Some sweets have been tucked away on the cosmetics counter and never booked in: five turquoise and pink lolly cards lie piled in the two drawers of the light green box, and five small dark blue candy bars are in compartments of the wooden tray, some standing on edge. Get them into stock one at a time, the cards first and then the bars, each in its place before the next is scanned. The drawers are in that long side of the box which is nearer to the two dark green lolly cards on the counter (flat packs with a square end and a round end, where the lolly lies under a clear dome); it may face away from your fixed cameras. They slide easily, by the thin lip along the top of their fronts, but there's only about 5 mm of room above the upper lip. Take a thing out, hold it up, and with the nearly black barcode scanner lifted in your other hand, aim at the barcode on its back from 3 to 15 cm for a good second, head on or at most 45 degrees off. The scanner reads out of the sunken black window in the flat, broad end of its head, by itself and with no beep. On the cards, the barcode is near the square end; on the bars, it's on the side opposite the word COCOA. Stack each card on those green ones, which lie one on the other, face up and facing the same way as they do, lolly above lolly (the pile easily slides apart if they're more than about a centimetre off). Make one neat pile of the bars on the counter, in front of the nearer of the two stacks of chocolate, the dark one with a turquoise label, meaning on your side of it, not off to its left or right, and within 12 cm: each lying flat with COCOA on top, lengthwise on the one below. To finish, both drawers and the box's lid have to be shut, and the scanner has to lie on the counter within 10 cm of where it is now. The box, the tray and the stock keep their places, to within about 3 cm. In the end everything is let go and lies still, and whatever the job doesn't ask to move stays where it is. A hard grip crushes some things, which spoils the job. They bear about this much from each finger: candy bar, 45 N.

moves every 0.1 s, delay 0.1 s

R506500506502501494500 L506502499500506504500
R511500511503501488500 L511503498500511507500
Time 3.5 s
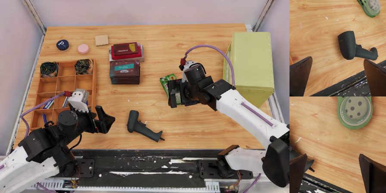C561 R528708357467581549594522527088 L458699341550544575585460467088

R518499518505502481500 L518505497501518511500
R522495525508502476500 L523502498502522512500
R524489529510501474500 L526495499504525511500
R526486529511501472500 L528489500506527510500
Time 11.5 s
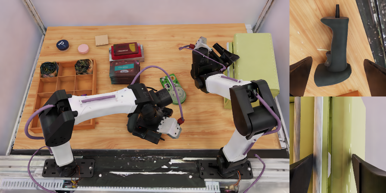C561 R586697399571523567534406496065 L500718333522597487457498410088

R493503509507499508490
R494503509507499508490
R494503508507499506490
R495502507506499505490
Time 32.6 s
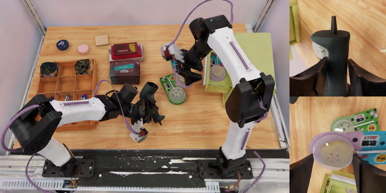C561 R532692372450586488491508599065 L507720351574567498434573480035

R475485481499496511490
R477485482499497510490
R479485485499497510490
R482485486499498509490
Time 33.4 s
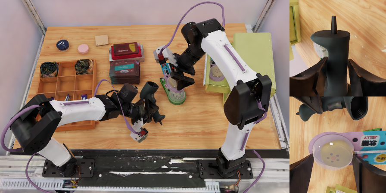C561 R524692367445582482485511598065 L507719351575567498434573480035

R488485489500499507490
R490485491501499507490
R492486491501499506490
R492486491501499506490
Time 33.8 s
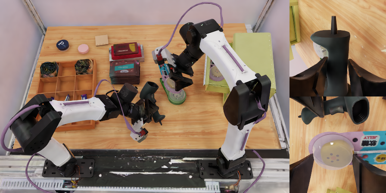C561 R523691366444581482484511598065 L507719351574567498434573480035

R493486491501499506490
R493486491501499506490
R494487492500500505490
R496491495500500504490
R497497497
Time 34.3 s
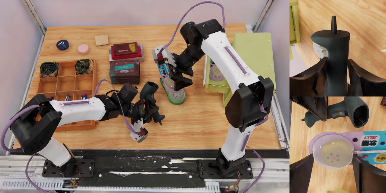C561 R521688365440578483483508598065 L507720351574567498434573480035

hold
R500502500
R501503501
R501502501
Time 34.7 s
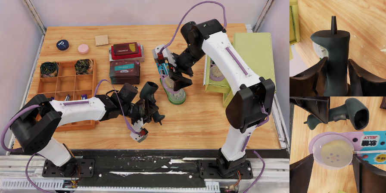C561 R521687364440578482483509598065 L507720351574567498434572480035

R501502501
R501502501
R501502501
R501502501
R501502501
R501502501
R501502501
R501502501
R501502501
R501502501
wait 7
R505511506503498494490
R510522511506496488490
R516535517509493482490
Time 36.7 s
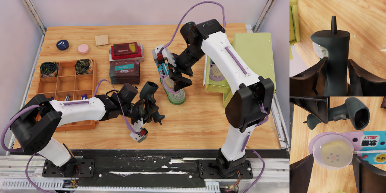C561 R521689365442579482483509598065 L507720351574567498434572480035

R518543521511491479490
R514535518510492482490
R514533519511493483490
R513528519512493485490
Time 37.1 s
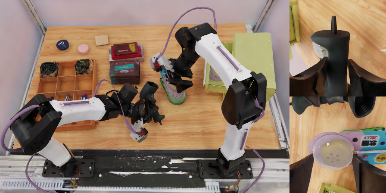C561 R526699369457589483478508597065 L507720351574567498434572480035

R512527518511493485490
R510523516509494488490
R508520515508495489490
R507518512507495490490
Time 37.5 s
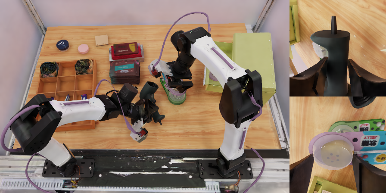C561 R529706372468594487473504596065 L507720351574567498434572480035

R506516511507496491490
R505515510506496492490
R505514509505496493490
R505513509505496493490
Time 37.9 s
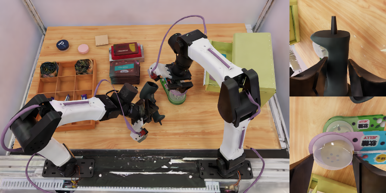C561 R530709374475596490471502596065 L507720351574567498434572480035

R505513508505496493490
R504512506505497494490
R503509505504497495490
R502506505503498496490
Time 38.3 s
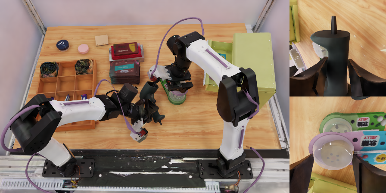C561 R531711375479597491469502595065 L507720351574567498434572480035

R501504504503498497490
R501503504503498497490
R500503504503498498490
R501502503
